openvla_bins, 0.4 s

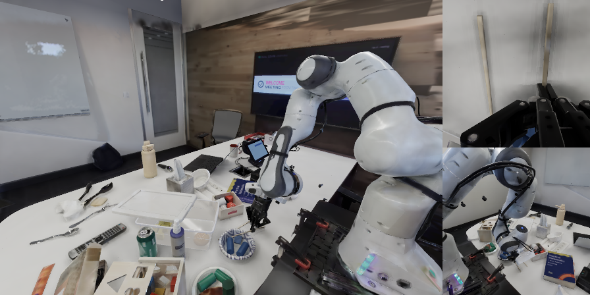R 143 370 807, -25 95 18, 59 29 -75, 4. Camera 654, 3 -94 -34

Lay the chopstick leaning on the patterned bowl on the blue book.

136 94 119 126 141 128 1
